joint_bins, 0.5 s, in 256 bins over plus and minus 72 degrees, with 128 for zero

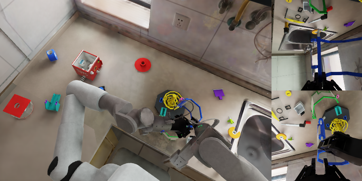R joints 153 36 -120 -121 19 -3 71, 366 -107 319, 49 0 -87, 23 96 13, 18. L joints -77 32 60 -126 58 -56 -52, 349 -87 291, 45 -66 -60, 86 51 7, 8. Camera 99 26 1024, 36 19 -91, 47 -88 0

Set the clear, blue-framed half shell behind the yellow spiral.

122 127 123 127 121 131 122 61 128 128 128 128 128 128 128 0
